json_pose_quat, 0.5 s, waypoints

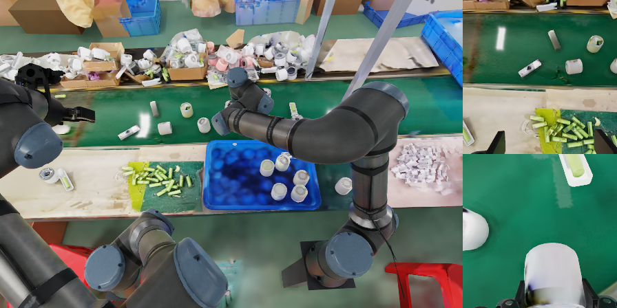R 626 -97 79, 17 -12 -98, -55 -83 1, 56. L 370 413 426, 48 1 -88, 2 -100 0, 87. Camera -98 -22 975, 51 -1 -86, -5 -100 -2
{"right": {"position": [0.626, -0.097, 0.079], "rotation": [0.033, 0.952, -0.286, 0.100], "gripper": 0.056}, "left": {"position": [0.370, 0.413, 0.426], "rotation": [0.003, -0.968, -0.007, -0.249], "gripper": 0.087}}

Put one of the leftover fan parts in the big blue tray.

{"right": {"position": [0.537, -0.176, 0.106], "rotation": [0.027, 0.962, -0.165, -0.217], "gripper": 0.039}, "left": {"gripper": 0.088}}
